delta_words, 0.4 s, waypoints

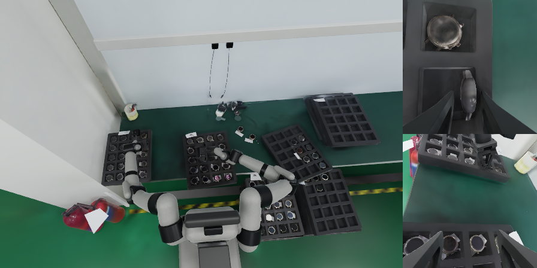R -47 1149 515, -87 46 16, -2 -37 93, 57. L -398 1279 635, 15 82 55, 97 -24 9, 28. Camera 1316, -1 87 49, 100 1 0

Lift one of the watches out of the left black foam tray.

R right 0 tipaway 0 open 1 L left 5 down 7 away 1 close 12
